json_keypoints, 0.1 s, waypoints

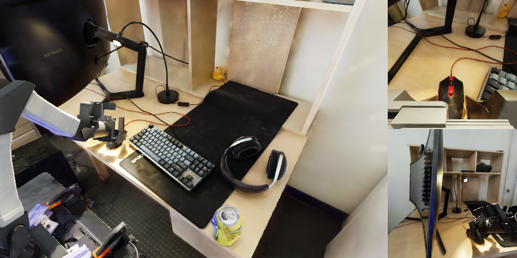R 437 182 17, 72 34 -60, 43 -90 1, 74. Camera 84 -471 621, 62 44 -65, 56 -83 -2
{"arm": {"points": [350.2, 140.8, 88.9, 416.6, 224.1, 16.4, 457.2, 139.4, 17.0]}}

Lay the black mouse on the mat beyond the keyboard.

{"arm": {"points": [351.1, 141.0, 87.9, 418.8, 225.1, 17.5, 459.1, 140.2, 17.5]}}
